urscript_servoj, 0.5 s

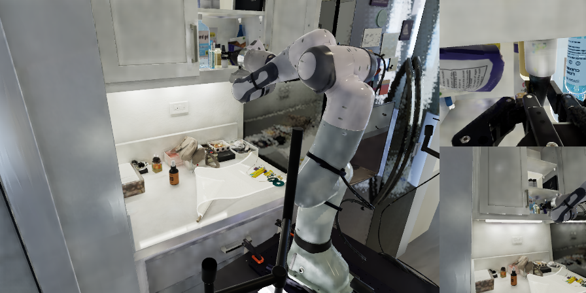R joints 3 -9 -20 -126 -16 211 14, 655 -151 601, 99 -14 6, 14 99 8, 22. Camera -361 667 678, 73 -56 -39, -61 -79 0
servoj([0.0561, -0.1646, -0.3434, -2.1986, -0.2786, 3.6842, 0.2368])
rq_move(193)

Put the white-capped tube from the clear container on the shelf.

servoj([0.0623, -0.1653, -0.3563, -2.2008, -0.2974, 3.6727, 0.2395])
rq_move(151)
